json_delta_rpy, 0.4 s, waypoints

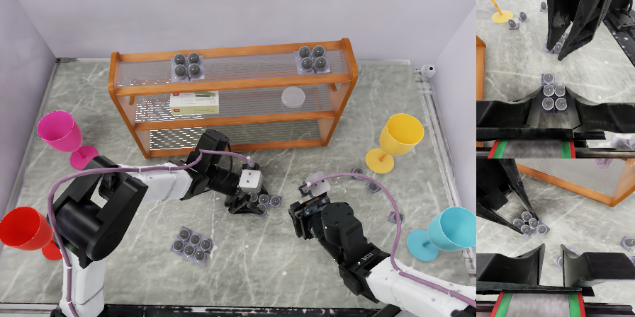R 266 -141 46, 77 42 -48, 48 -88 1, 35. L 288 -54 29, -21 -91 -35, -98 22 2, 50. Camera -4 -7 852, 44 1 -90, 2 -100 -1

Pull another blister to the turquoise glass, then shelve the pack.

{"right": {"position": {"x": 19.0, "y": 42.4, "z": -1.6}, "rotation": {"roll": 2.3, "pitch": -3.1, "yaw": 9.8}}, "left": {"position": {"x": 0.2, "y": -0.1, "z": 0.1}, "rotation": {"roll": 0.0, "pitch": -0.1, "yaw": 0.0}, "grip": 0.50}}
